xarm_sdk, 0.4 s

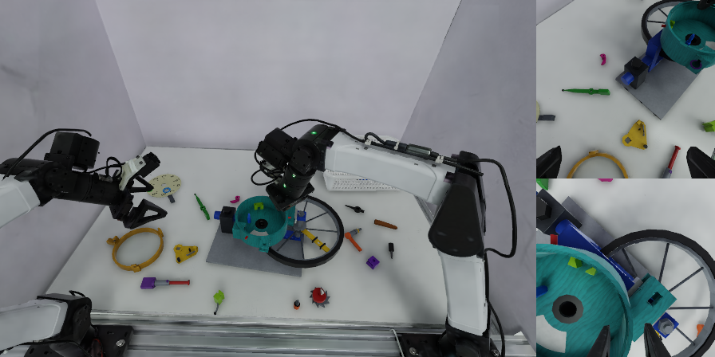R 289 -32 172, 31 15 -94, 58 -81 7, 28. L 250 283 213, 44 -60 -67, -81 -59 0, 95. Camera -174 11 666, 75 0 -66, 2 -100 2
right.set_servo_cartesian([289.0, -31.8, 172.4, 176.0, -19.8, 36.9])
right.set_gripper_position(250)
left.set_servo_cartesian([250.2, 282.7, 213.1, -179.6, -47.7, -54.1])
left.set_gripper_position(845)

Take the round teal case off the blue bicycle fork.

right.set_servo_cartesian([294.4, -28.6, 175.3, 176.9, -21.2, 37.3])
right.set_gripper_position(257)
left.set_servo_cartesian([250.2, 282.7, 213.3, -179.6, -47.9, -54.1])
